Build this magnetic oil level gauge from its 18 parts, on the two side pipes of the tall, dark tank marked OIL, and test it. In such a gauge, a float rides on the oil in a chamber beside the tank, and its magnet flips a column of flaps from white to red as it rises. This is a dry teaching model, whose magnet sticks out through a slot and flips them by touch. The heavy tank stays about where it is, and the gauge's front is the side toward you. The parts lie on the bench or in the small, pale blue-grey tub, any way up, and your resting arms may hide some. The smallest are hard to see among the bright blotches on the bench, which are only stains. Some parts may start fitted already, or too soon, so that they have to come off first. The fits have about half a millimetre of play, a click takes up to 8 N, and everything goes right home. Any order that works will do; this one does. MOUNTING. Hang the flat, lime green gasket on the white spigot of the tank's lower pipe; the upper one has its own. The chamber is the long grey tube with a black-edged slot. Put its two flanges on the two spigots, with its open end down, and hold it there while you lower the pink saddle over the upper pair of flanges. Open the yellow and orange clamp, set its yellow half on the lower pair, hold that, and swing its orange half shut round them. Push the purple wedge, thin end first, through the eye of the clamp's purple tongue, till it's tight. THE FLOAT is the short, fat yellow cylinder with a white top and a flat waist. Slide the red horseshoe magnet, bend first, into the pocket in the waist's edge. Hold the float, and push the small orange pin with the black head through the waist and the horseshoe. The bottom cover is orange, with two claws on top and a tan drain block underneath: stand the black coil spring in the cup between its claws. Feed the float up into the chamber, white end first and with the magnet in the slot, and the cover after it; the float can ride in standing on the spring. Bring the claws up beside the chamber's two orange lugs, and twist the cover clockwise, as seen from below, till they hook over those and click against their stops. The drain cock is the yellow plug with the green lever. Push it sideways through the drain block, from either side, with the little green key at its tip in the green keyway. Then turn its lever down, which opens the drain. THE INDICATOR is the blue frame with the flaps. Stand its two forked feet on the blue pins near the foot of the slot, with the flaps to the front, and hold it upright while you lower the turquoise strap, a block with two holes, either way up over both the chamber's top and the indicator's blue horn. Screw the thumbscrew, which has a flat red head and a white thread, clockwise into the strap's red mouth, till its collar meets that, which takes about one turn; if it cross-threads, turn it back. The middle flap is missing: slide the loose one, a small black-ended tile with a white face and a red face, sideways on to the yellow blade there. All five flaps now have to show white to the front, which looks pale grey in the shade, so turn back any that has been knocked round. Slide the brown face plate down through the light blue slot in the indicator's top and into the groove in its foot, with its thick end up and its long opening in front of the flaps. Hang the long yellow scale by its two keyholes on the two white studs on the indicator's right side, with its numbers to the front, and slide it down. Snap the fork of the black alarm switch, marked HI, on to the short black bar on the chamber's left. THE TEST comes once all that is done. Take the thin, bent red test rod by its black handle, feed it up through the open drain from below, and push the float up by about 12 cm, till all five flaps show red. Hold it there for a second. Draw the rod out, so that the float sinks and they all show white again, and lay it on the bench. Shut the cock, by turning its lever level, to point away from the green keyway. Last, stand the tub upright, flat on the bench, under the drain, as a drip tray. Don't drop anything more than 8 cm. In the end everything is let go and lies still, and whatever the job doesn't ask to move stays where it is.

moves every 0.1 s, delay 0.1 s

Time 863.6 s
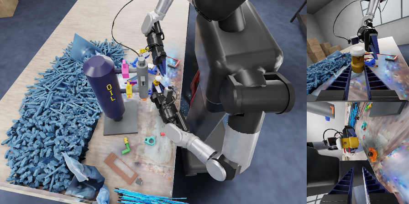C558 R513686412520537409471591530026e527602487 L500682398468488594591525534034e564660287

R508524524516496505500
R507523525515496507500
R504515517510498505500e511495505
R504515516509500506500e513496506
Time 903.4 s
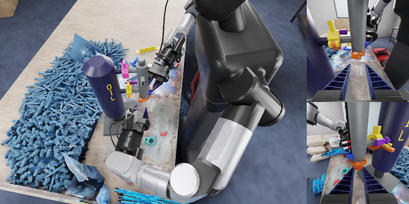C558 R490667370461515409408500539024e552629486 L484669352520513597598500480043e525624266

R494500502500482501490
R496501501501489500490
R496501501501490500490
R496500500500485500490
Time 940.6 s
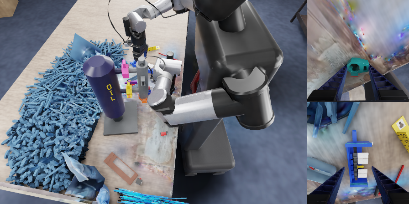C558 R479708462500600500544500590077e531617486 L515720390499600500572500570057e508635330

L500501499499500500507
hold
hold
hold
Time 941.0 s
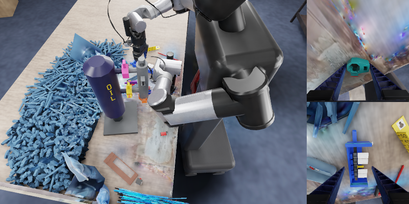C558 R479708462500600500544500590077e531617486 L516720390499600500572501570065e508635330

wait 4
R500507500
R500513500
R500514500
R501509500
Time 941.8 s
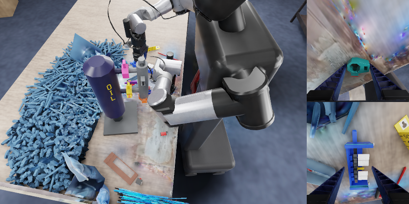C558 R479712462500600500544500590077e531619485 L515720390499600500572501570065e508635330

R500507500
R500508500
R500508500
R500507500
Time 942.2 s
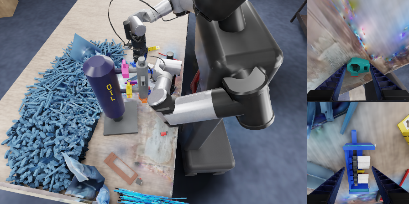C558 R479714462500600500544500590077e531620484 L515720390499600500572501570065e508635330

R500507500
R500507500
R501505500
R501503500500501500460
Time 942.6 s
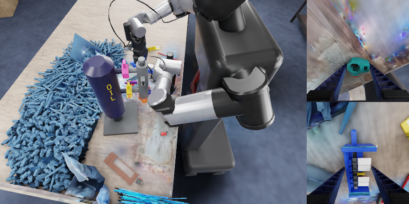C558 R479717462500600500544500590077e531621484 L515720390499600500572501570065e508635330

R500502500500501500460
R500501500500501500460
R500501500500501500460
R500501500500500500460
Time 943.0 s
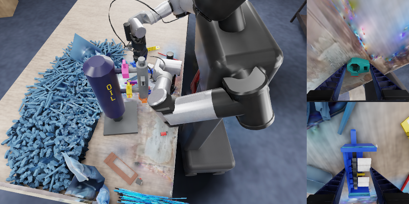C558 R479717462500600500545500589063e531621484 L515720390499600500572501570065e508635330

R500501500500500500460
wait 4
L500488500
L500476500
L505476490504501500477
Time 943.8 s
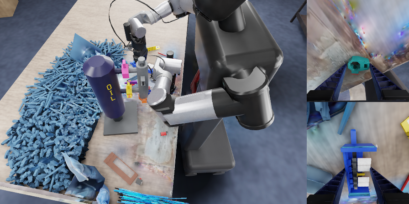C558 R479717462500600500545500590063e531622484 L516717389499600499572501569065e507634328

L510481477508502500477
L512489469508501500487
L514495468507501499500
L514498466506501499500
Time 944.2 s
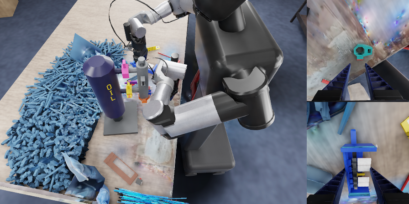C558 R479717462500600500545500590063e531622484 L519710378499600509574494567042e505632313

L510499478503500499500
L508499478504499499500
L507499471506498499500
L509499463506499499500
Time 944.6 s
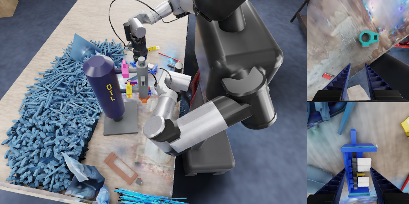C558 R479717462500600500545500590063e531622484 L521710369499599515573490567042e507631299

L508498478504500499500
L505497477505499499500e518496464
L501494472508498500500e526489450
L502494464508497500500
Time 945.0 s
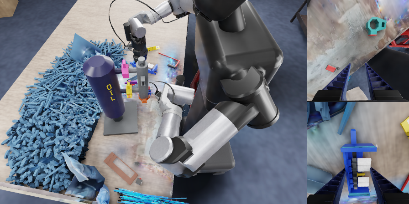C558 R479717462500600500545500590063e531622484 L522709357499597523572485567042e513628281

L503495479506498500500
L497492481507497500500
L490485477512495501500
L489486473510494501500
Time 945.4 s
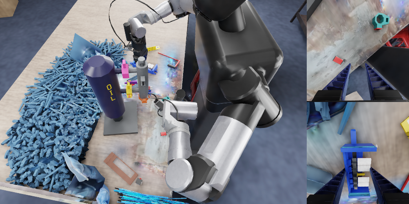C558 R479717462500600500545500590063e531622484 L521705347498594534570477568042e524619264

L486483482512493501500
L479478488516491502500
L473479494516490503500
L472482501516490503500
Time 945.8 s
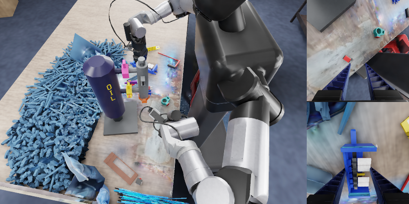C558 R479717462500600500545500590063e531622484 L512696340489583554562463569042e538603252

L473485510516490503500
L475490512514490502500
L486495509508494501500
L490500509507495501500e504514500
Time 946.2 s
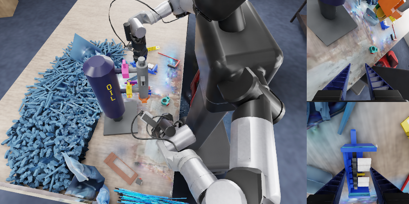C558 R479717462500600500545500590063e531622484 L503691345479571567556452568042e541602250

L490501514509494501500
L490502513508494501500
L492501510506495501500
L495503507504497500500
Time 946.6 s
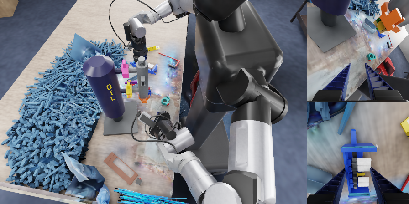C558 R479717462500600500545500590063e531622484 L499691349473564572553447566042e542608251

L498504506503498499500
L498504505
L498504505
L498504504501499500500
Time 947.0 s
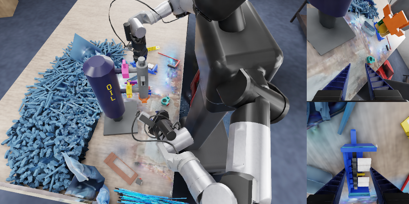C558 R479717462500600500545500590063e531622484 L497693352472561574552445565042e543612252

L499504504502498500500
L499503504
L499502503
hold
